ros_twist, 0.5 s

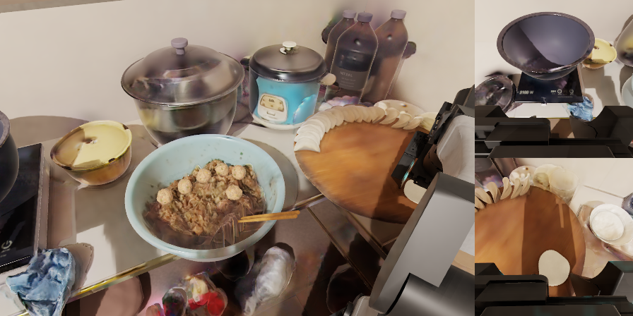R 149 -572 150, 25 -54 -80, -91 -42 0, 74. L 329 300 214, 72 0 -69, 0 -100 -1, 73. Camera -43 -72 596, 68 -31 -67, -42 -91 0

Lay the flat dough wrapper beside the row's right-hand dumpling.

right_twist: {linear: {x: 0.000, y: -0.001, z: -0.001}, angular: {x: 0.00, y: -0.01, z: 0.00}}
right_gripper: {position: 0.074}
left_twist: {linear: {x: 0.000, y: 0.000, z: 0.000}, angular: {x: 0.00, y: 0.00, z: 0.00}}
left_gripper: {position: 0.073}
